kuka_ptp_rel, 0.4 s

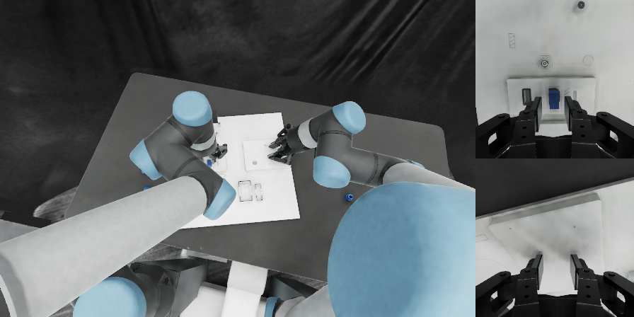R joints -185 -71 126 -142 -60 84, 476 -33 42, 0 50 -87, -100 0 0, 30. L joints -211 -86 135 -140 -89 -46, 401 170 59, 0 1 -100, 26 -97 -1, 26. Camera 143 26 758, 37 7 -93, 18 -98 0

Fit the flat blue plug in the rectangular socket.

R: GRIP(30.5)
L: PTP_REL {A1 2.30, A2 -1.41, A3 -1.06, A4 2.04, A5 -0.09, A6 1.57}
